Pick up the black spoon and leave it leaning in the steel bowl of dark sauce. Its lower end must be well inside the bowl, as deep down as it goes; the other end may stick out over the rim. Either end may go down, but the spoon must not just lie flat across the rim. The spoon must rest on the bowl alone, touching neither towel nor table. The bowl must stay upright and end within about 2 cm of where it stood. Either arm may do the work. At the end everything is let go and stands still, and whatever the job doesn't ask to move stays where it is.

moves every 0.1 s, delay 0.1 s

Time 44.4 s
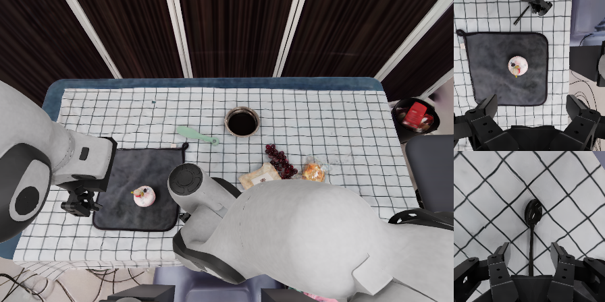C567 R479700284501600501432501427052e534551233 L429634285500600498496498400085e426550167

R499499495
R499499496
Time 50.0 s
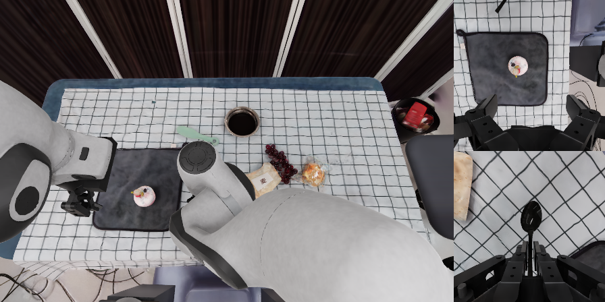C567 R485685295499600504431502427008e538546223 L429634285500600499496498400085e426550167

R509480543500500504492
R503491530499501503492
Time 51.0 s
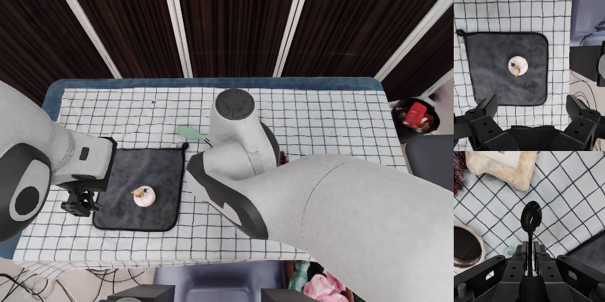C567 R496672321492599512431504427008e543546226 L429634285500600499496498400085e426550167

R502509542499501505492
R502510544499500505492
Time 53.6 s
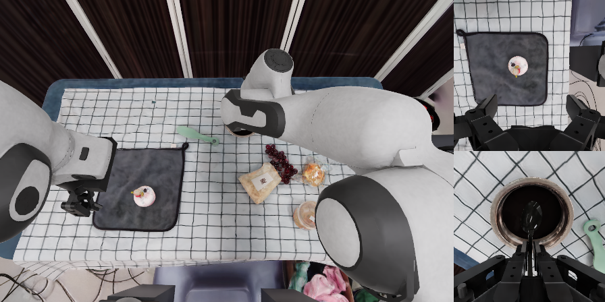C567 R511686367481596520431501428008e550567259 L429634285500600499496498400085e426550167

R495511509
R495510508
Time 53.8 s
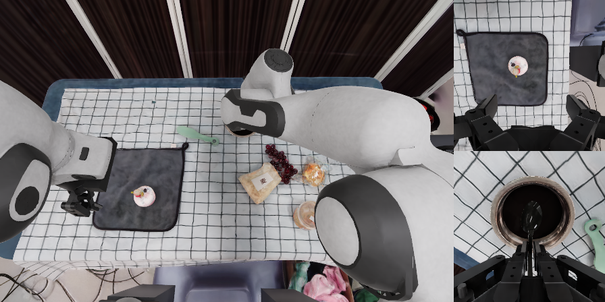C567 R511687368480596520431501428008e550568259 L429634285500600499496498400085e426550167

R496508506
R496505504
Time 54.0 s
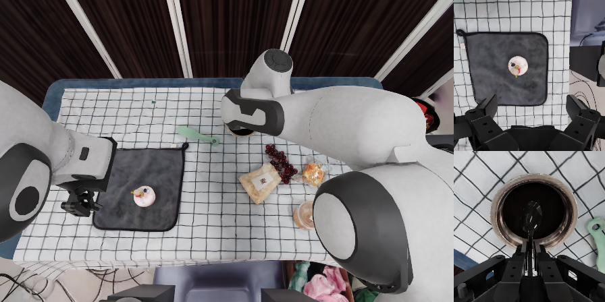C567 R511688369480596520431501428008e550569260 L429634285500600499496498400085e426550167

R497501501
R498498499
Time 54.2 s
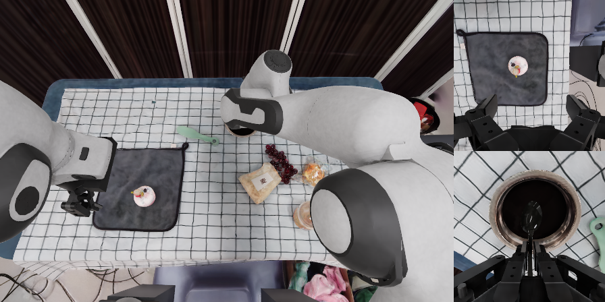C567 R510690370479596520431500428008e549570261 L429634285500600499496498400085e426550167

R500496498
R501496498
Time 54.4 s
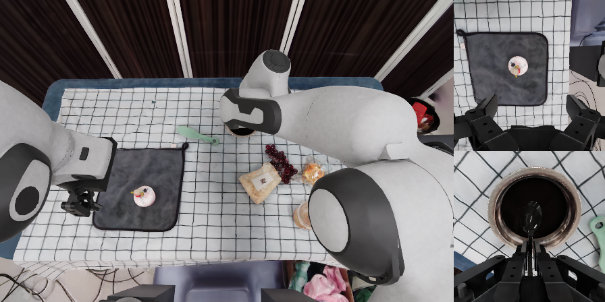C567 R510690370479596520431500428008e549571262 L429634285500600499496498400085e426550167

R502497498
R502497497
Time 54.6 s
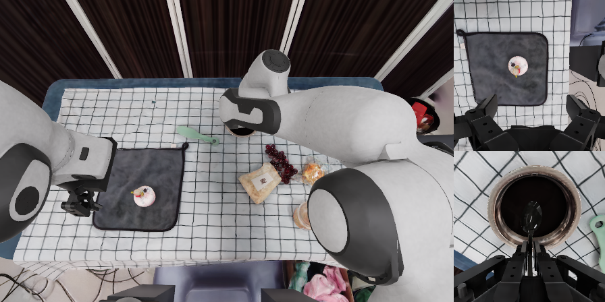C567 R509690370479596520431500428008e549571262 L429634285500600499496498400085e426550167

R502497497
R501497497
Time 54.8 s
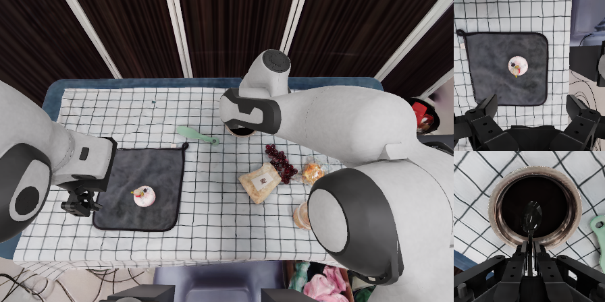C567 R510690370479596520431500428008e549571262 L429634285500600499496498400085e426550167

R501498497
R501498496
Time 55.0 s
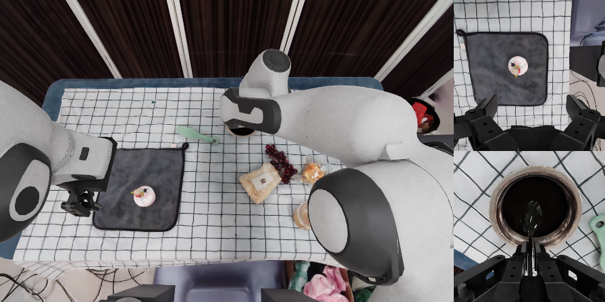C567 R510689371479596521431500428008e549571262 L429634285500600499496498400085e426550167

R501499496
R501500496
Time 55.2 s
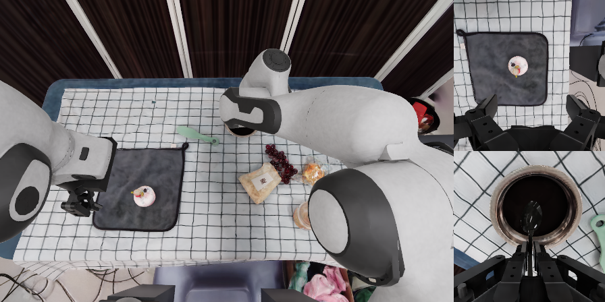C567 R510689371479596521431501428008e549571261 L429634285500600499496498400085e426550167

R501501496
R501501496
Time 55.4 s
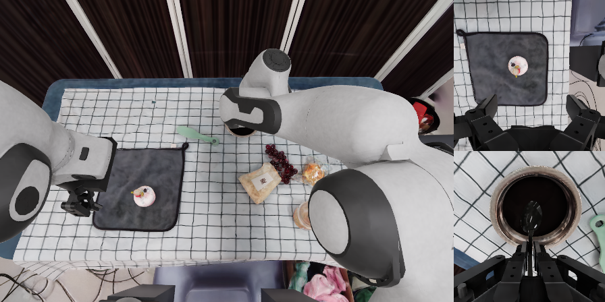C567 R510689370479596521431501428008e549570261 L429634285500600499496498400085e426550167

R501501497
R500500499
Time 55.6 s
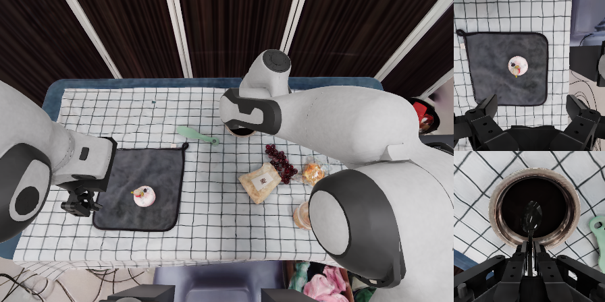C567 R510689370479596520431500428008e549570261 L429634285500600499496498400085e426550167

hold
hold
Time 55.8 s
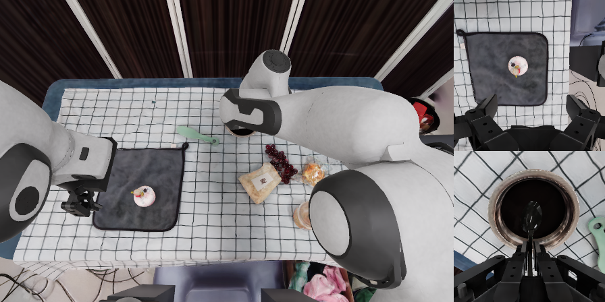C567 R510689369480596520431500428008e549570261 L429634285500600499496498400085e426550167

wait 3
R500508497503500504493
R500515495505500506493
R501519493507499507493
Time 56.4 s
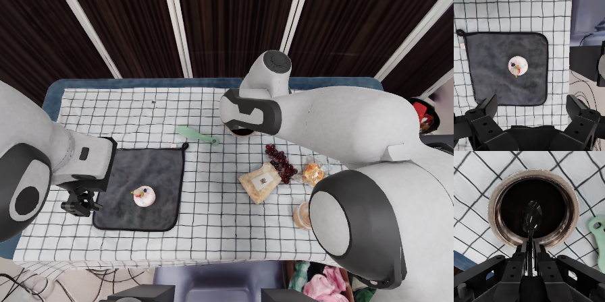C567 R510690369478595521430500428008e549570261 L429634285500600499496498400085e426550167

R501516494505499506493
R499516498504499506493
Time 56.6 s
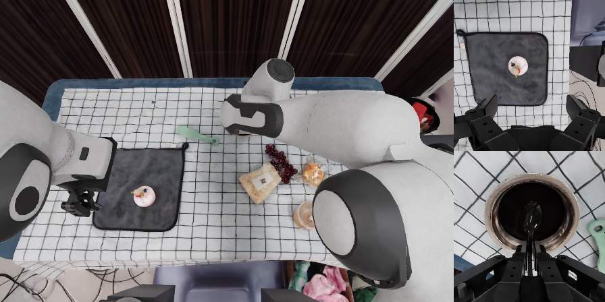C567 R510692368476594524430501428008e550570261 L429634285500600499496498400085e426550167

R497514503504499505493
R495514506504499506493
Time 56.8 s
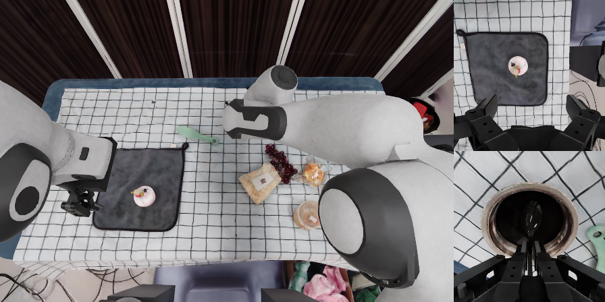C567 R511694366475594525430500428008e552570261 L429634285500600499496498400085e426550167

R494514506504499506493
R495515506504499506493
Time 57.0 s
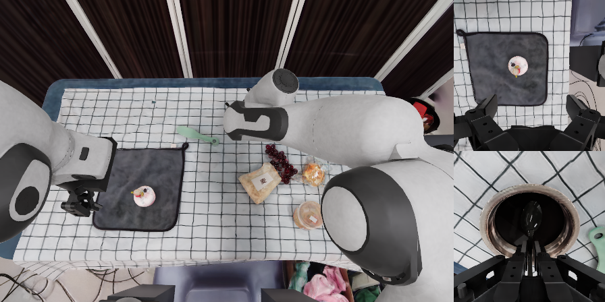C567 R511695366473593526431500428008e553571262 L429634285500600499496498400085e426550167

R495515506504500505493
R496514507504500505493
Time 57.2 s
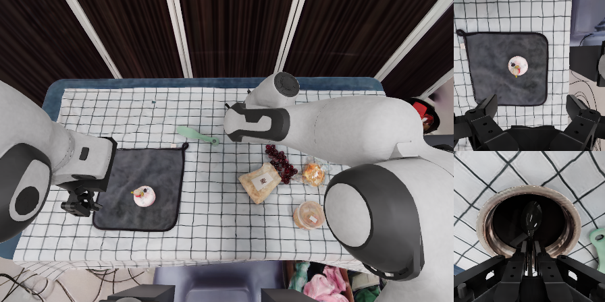C567 R511697366472592527431500428008e554572262 L429634285500600499496498400085e426550167

R495510506504500504493
R495507506503499504493
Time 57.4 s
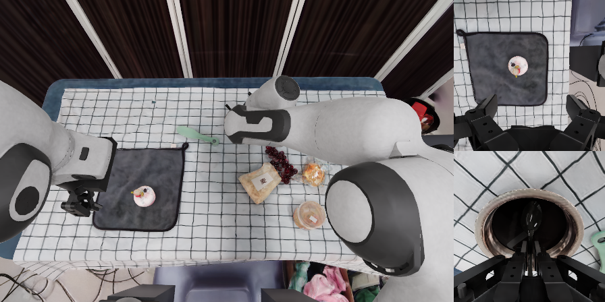C567 R511698366471592528431500428008e555573263 L429634285500600499496498400085e426550167

R495504506502499503493
R495502506502500503493
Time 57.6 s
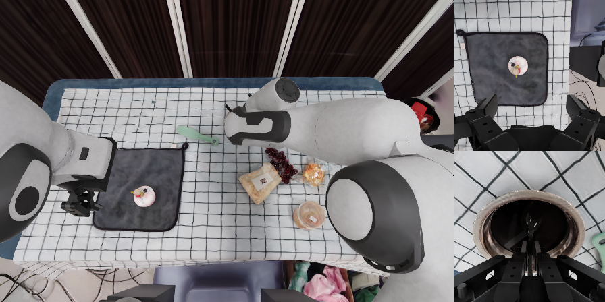C567 R511699366471591529431500428008e555573264 L429634285500600499496498400085e426550167

R495502507502500503493
R495502507502500503493
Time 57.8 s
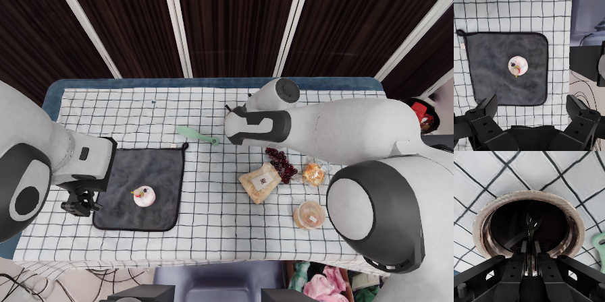C567 R511699366471591529431500428008e556573264 L429634285500600499496498400085e426550167

R496503506502500503493
R498504505
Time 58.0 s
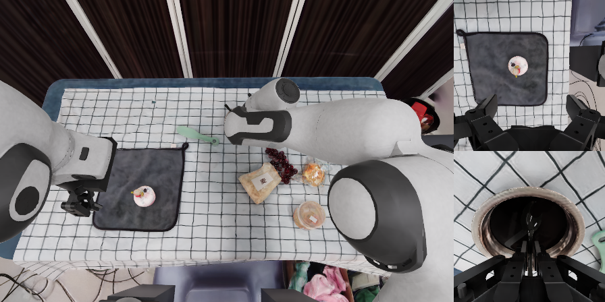C567 R510699367469591530431500428008e556574264 L429634285500600499496498400085e426550167

R499503504
R499502504
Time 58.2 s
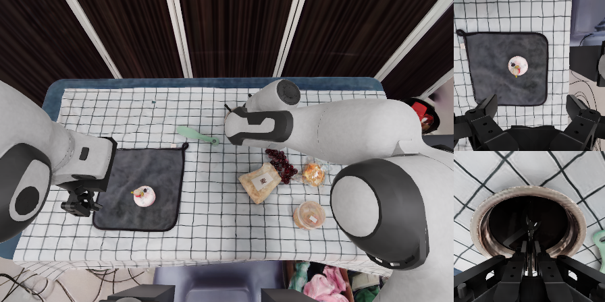C567 R510699367468590530431500428008e557575264 L429634285500600499496498400085e426550167

R499500503
R498498503
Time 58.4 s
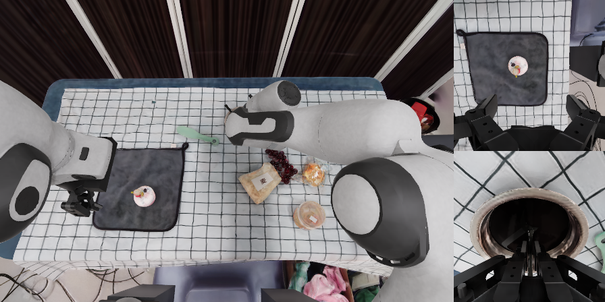C567 R510700367468590530431500428008e558575265 L429634285500600499496498400085e426550167

R499498501
hold
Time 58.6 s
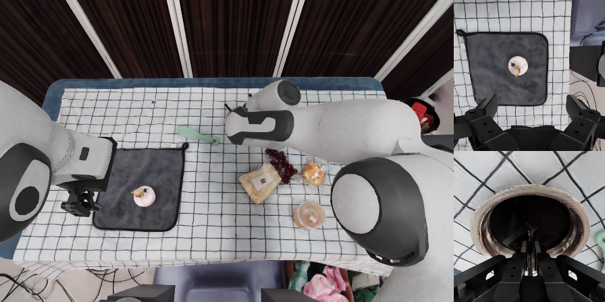C567 R510700368468590531431500428008e558575265 L429634285500600499496498400085e426550167

hold
R500500499499499499514
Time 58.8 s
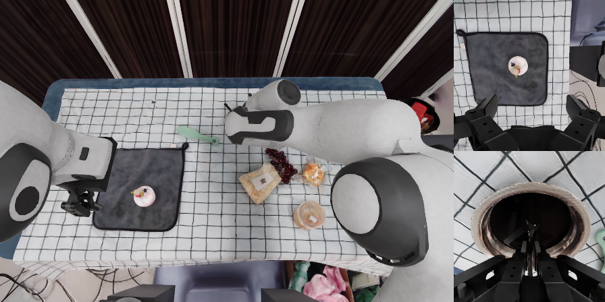C567 R510699368468589531431500428008e558575265 L429634285500600499496498400085e426550167

R500500499499499499512
R500500499499499499512
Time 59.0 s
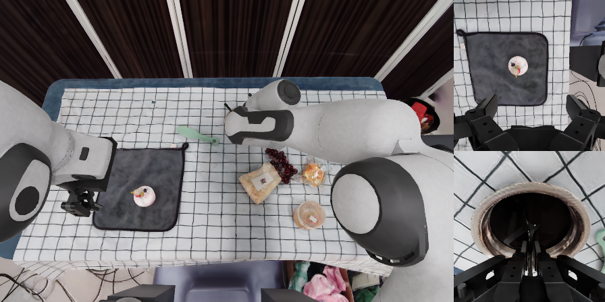C567 R510699368468589531431500428012e558575265 L429634285500600499496498400085e426550167

hold
hold
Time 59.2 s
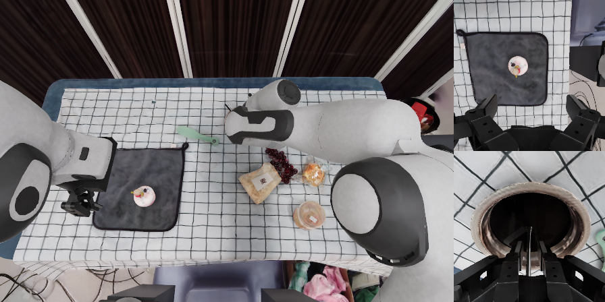C567 R510699368468590531431500428020e558575265 L429634285500600499496498400085e426550167

hold
hold
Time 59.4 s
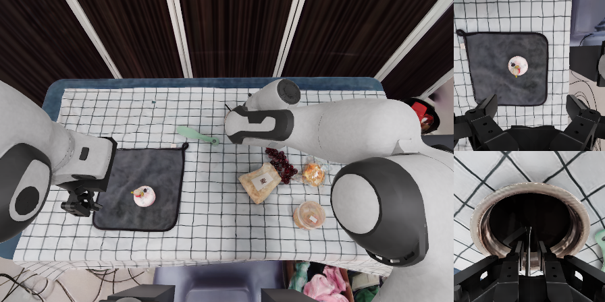C567 R510699368468590530431499428020e558575265 L429634285500600499496498400085e426550167

hold
hold
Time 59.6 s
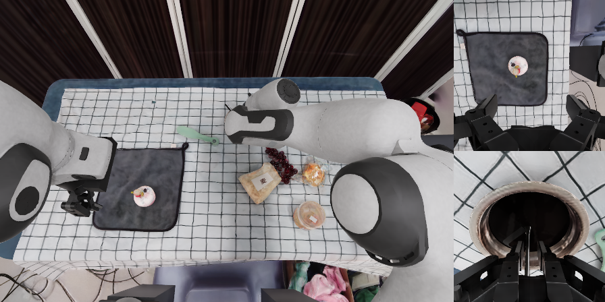C567 R509699368468590530431499427020e558575265 L429634285500600499496498400085e426550167

R502500500
R502500500
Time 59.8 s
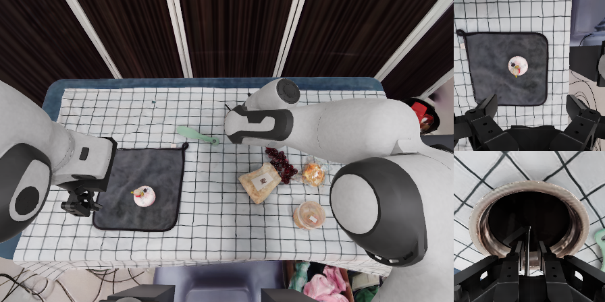C567 R509700368468590530431499427020e557575265 L429634285500600499496498400085e426550167

R503488498
R504476497
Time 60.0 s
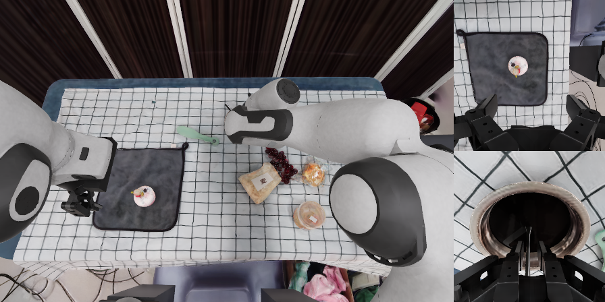C567 R510700368468590530431500427020e557575265 L429634285500600499496498400085e426550167

R506456494500501500540
R508439491500501500540
